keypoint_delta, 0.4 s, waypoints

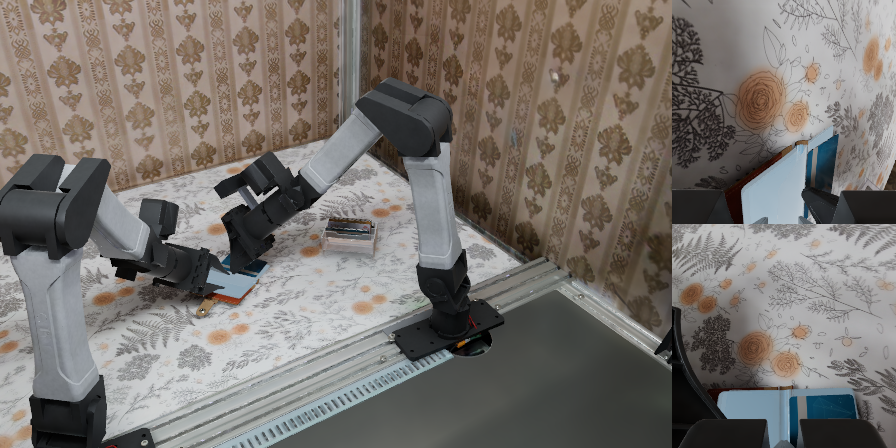R -191 742 970, -73 67 9, 35 26 90, 0. L -211 736 930, 28 71 65, 25 -71 66, 24. Camera 762, 0 55 84, 100 0 0

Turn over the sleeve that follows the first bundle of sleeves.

R511483499502503500502503500 L500493500502494506499501501
